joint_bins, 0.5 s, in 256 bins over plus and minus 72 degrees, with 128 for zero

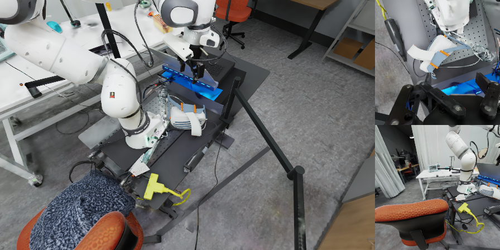R joints 137 -43 18 -156 13 105 -19, 265 -106 310, -11 9 -99, 29 95 5, 88. Camera -241 -487 810, 48 36 -80, 61 -79 1

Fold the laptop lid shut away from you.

153 125 133 127 128 125 130 255
